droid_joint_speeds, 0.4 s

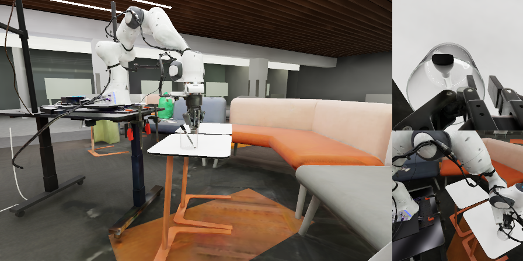R joints -23 54 -5 -92 8 147 -12, 598 -318 74, 0 0 -100, 38 92 0, 23. Camera 859 -1233 256, -26 95 -19, 96 27 0

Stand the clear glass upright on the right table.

[0.02, -0.20, -0.02, -0.10, -0.01, -0.10, 0.01, 0.64]
